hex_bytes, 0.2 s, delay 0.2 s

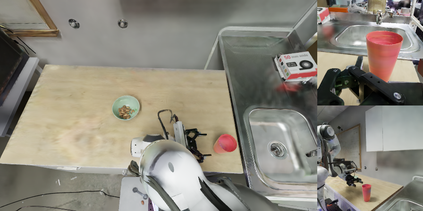R 228 731 169, 98 20 8, 8 0 -100, 88. Camera 855, 0 89 45, 100 0 0

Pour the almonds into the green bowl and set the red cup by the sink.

7FE8007F8800800800006
